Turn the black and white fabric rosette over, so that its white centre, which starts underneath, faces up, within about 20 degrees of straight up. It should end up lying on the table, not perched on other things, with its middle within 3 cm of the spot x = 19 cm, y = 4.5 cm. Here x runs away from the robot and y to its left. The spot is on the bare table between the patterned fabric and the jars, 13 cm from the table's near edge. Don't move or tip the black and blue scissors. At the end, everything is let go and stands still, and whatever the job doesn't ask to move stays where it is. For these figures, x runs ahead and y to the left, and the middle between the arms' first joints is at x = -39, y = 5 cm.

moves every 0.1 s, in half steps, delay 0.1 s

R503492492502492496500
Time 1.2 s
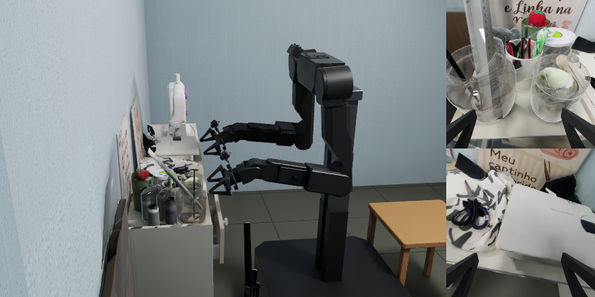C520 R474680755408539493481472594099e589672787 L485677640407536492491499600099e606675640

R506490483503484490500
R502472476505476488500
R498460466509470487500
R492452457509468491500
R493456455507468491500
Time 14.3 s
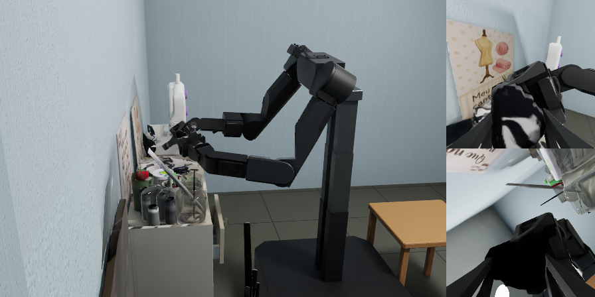C520 R457650697501482402557581486055e529656769 L457651700449493585586491551048e551660630

L502498500500500500484
L502498500500500500484
L502498500502500500484
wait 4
R500500500500500500540
R500500500500500500540
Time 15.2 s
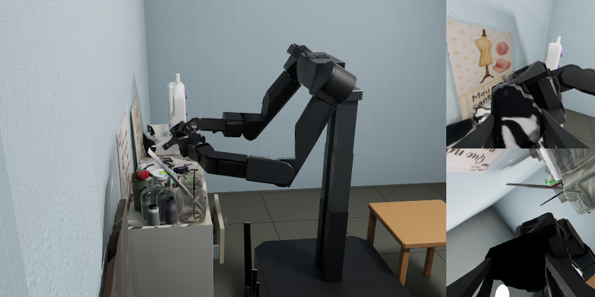C520 R457650697501482402557581486063e529656769 L457651700449493585586491551047e551660630

R500500500500500500536
R500500500500500500516
hold
hold
hold
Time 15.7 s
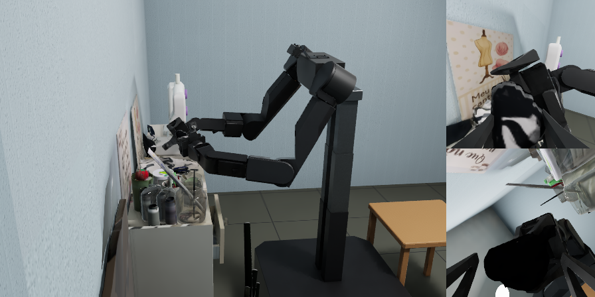C520 R457650697501482402557581486098e530656770 L457650700449492585586491551047e551660630

hold
R507496525
R515494550
R520490574 L498500498494498495490
R515484590 L496502496489496493490
R515476586499502506500 L497500494488496495490
R518474578 L495504491485494488490
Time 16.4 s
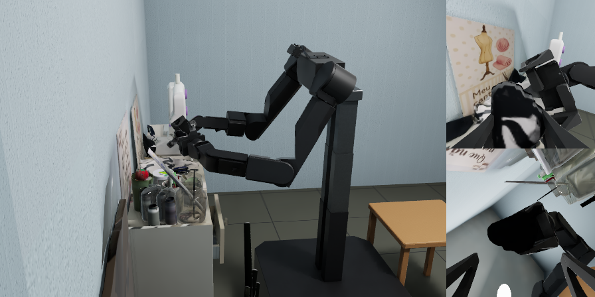C520 R461650710501483401559580487098e534657778 L457650700447499585585491552047e551660630

R520478578 L493510489480492484490
R514484564 L497502492485494490490
R506488535 L493506491483492488490
R503486510 L489516489476490481490
R504486504 L489516491474490481490
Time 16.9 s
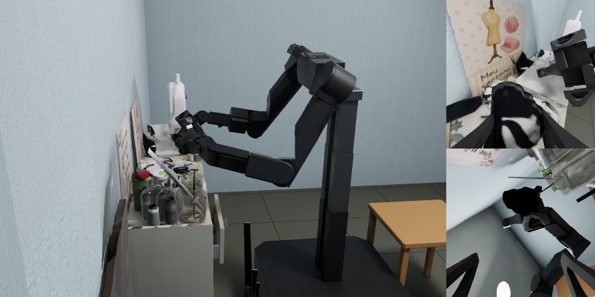C520 R463649722501484401558580487098e538657786 L455655697442524578578488561047e550659630

R504488504 L488516497474490481490
R502488504 L483516504474492481490
R502488504 L483518508474492483490
R502492502 L481526506474492483490
R502494502 L481534504474492479490
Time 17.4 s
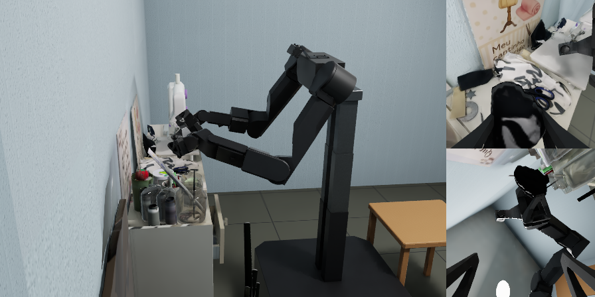C520 R464647721501483401557581487098e538657786 L452662696443552563570490571047e546657633

L480544502472490477490
L478550502472490479490
L481564504474490477490
L482574502472490475490
L486582501476492477490
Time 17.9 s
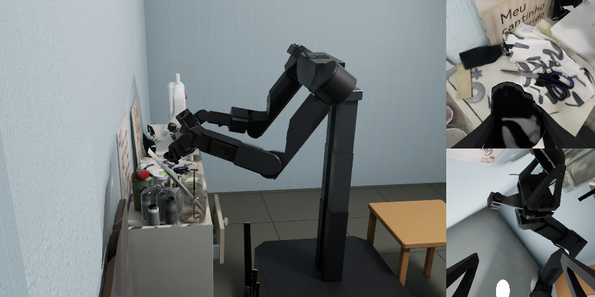C520 R464647721501483401557581487098e538657786 L447674696450575543561495579047e540654638

L488576501482494482490
L492572495484494484490
L494554495487496489490
L496540498491498493490
L496534496492498495490
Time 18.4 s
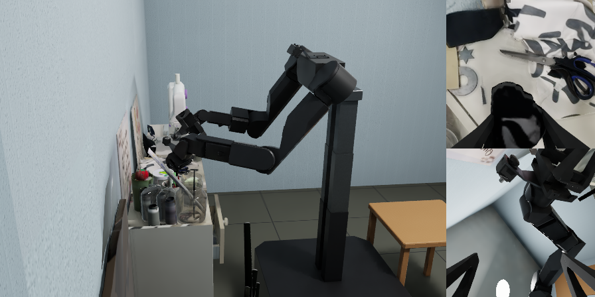C520 R464647721501483401557581487098e538657786 L446688696456584532557498582047e536652643

L496532496494498495490
L498530498494498495490
L498524498494498497490
L498520500e488488497
L498520498e488486495
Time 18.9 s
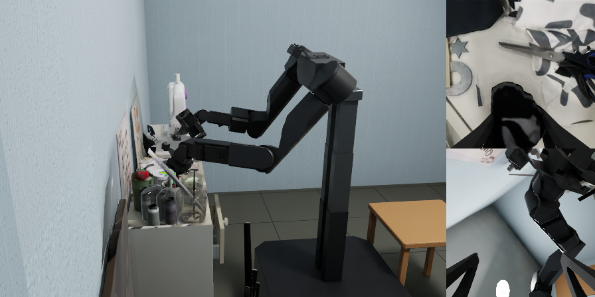C520 R464647722501483401557581487098e538657786 L446693697457585531556498583047e535651644

L497522490492502497490
L494522479492498495490
L496516481494498497490
L497510486
L497508488
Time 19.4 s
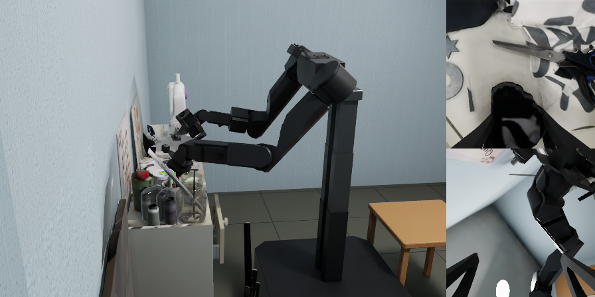C520 R464647722501483401557581487098e538657786 L445695697459586530556498582047e533650644

L497508490
L497506490
L499504492
L497502494
L499502494
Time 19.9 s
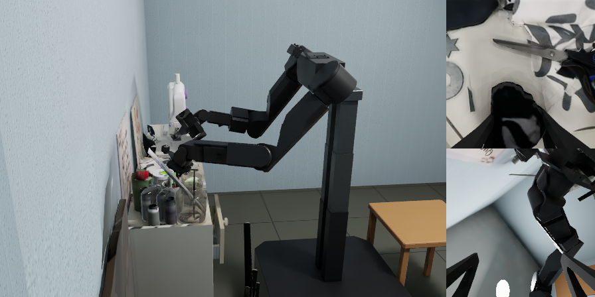C520 R464647722501483401557581487098e538657786 L445696697459586529557499582047e533650644

L499502494
L500502496
L500500496
hold
hold
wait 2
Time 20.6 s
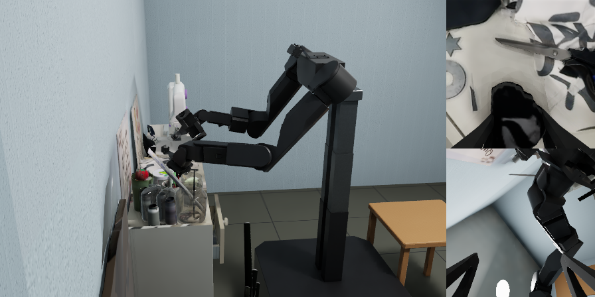C520 R464647722501483401557581487098e538657786 L445696696459586529556499583047e533649644

hold
L500500500500500500537
L500500500500500500537
L500500500500500500528
L500500500500500500508
hold
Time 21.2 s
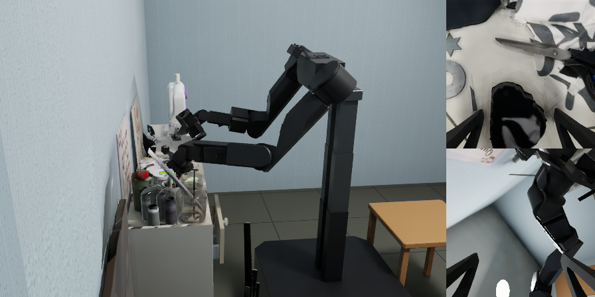C520 R464647722501483401557581487098e538657786 L445696696459586529556499583082e533649643

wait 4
L509480495
L515458489
L517422490
L525412491
L521408492506500505500
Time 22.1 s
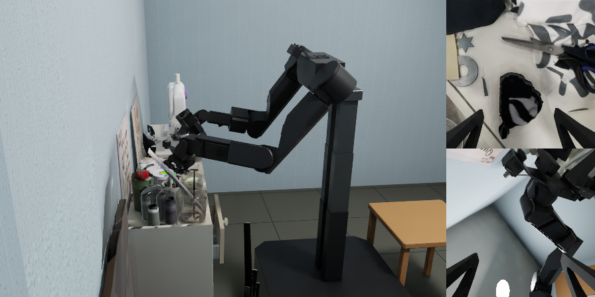C520 R464647722501483401557581487098e538657786 L449685693460588526557501582083e535650640

L517412494506500505500
L508446499506500505500
L500476500506498505500
L500496498
hold
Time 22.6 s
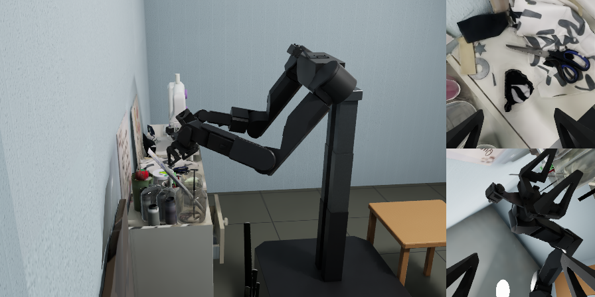C520 R464647722501483401557581487098e538657786 L451674692459587527557501582083e536651638

hold
hold
hold
L504502502
hold
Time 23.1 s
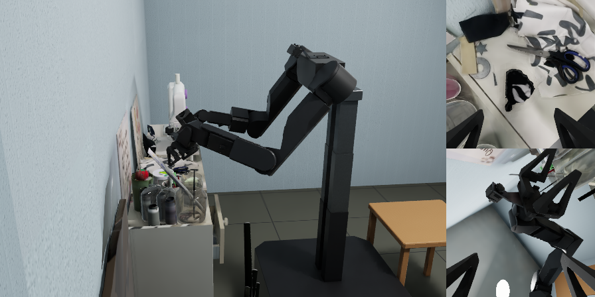C520 R464647722501483401557581487098e538657786 L451674692459587528556500583083e536651637

hold
hold
hold
hold
hold
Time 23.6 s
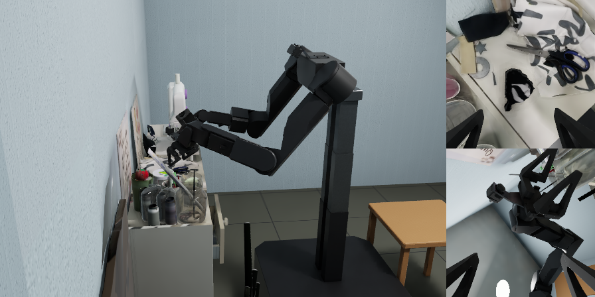C520 R464647722501483401557581487098e538657786 L451674692459587528556500583083e537651638

hold
hold
hold
hold
hold
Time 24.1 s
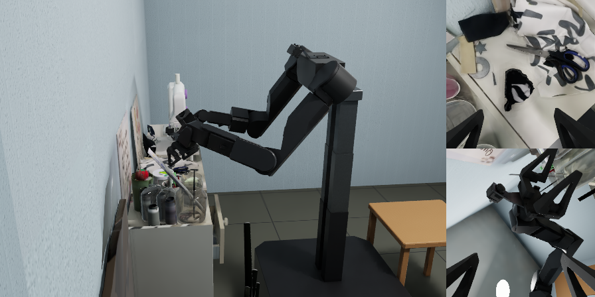C520 R464647722501483401557581487098e538657786 L451674692459587528556500583083e537651638

hold
hold
hold
hold
hold
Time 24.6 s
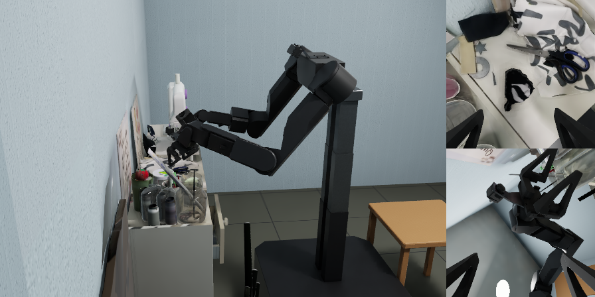C520 R464647722501483401557581487098e538657786 L451674692459587528556500583083e537651638

done
